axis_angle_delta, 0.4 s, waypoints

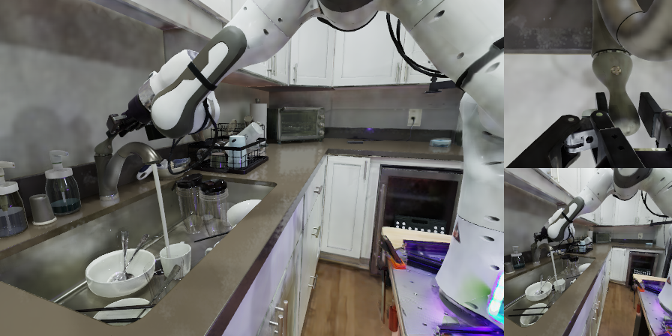R 871 -24 207, 86 -3 -52, 3 100 -1, 34. Camera 239 534 278, 35 -91 -23, -93 -36 0

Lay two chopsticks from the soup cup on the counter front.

position: -6.7 2.0 3.9; rotation: -0.09 0.94 0.34 5.3; gripper: 5.2
